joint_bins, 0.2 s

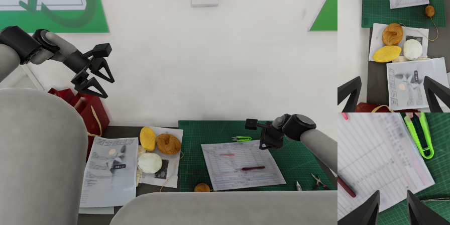R joints 4 52 -7 -114 -32 41 -73, 462 -333 70, 10 8 -99, 89 -44 5, 34. L joints -25 71 -8 -110 19 13 -89, 504 262 352, -2 -57 -82, -100 3 0, 79. Torso joints 680. Base. Camera 62 58 678, 70 1 -71, 0 -100 -2

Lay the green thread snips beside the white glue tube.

107 121 113 149 119 100 120 99 128 128 128 128 128 128 128 222 128 128 128 128
